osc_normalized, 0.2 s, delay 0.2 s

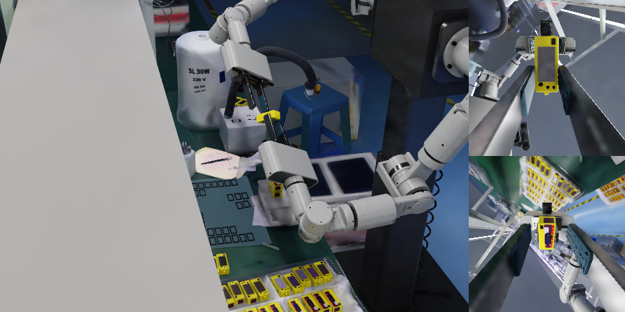R 475 22 346, -2 87 -50, -79 -32 -52, 42. L 456 92 336, 6 -89 46, 80 32 51, 24. Camera 848 1415 1064, -18 -84 -52, -98 22 0

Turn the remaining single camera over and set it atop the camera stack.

[-0.008, 0.058, -0.025, 0.000, 0.000, 0.000, 0.27, 0.000, 0.000, 0.000, 0.000, 0.000, 0.000, 1.00]
